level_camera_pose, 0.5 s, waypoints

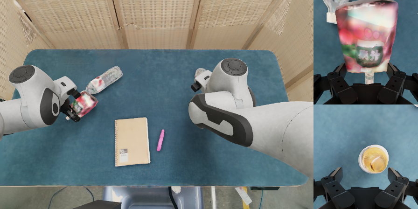R 209 753 284, 0 100 0, 81 0 58, 85. L -374 765 271, 0 100 0, 73 1 -69, 75. Camera 851, 0 93 38, 100 0 0
R552688321500600500581500558085 L406691318500600500573501431075

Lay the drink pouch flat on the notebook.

R556688324500600500577500564085 L407687318499600500573501431035
